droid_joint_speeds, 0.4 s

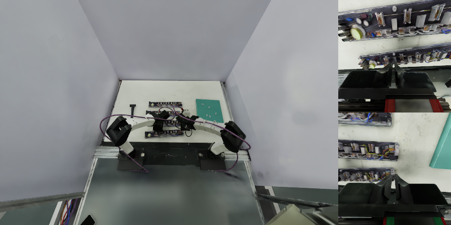R joints 50 84 48 -34 19 45, 208 -104 61, 46 5 -89, 3 -100 -4, 6. L joints -49 94 56 -46 -8 -42, 179 103 46, 19 1 -98, -10 -99 -2, 4. Camera -175 7 967, 50 1 -86, 0 -100 -1

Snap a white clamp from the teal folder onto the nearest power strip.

[0.04, 0.10, 0.08, -0.06, -0.01, -0.02, 1.00, 0.00, 0.00, 0.00, 0.00, 0.00, 0.00, 0.96]
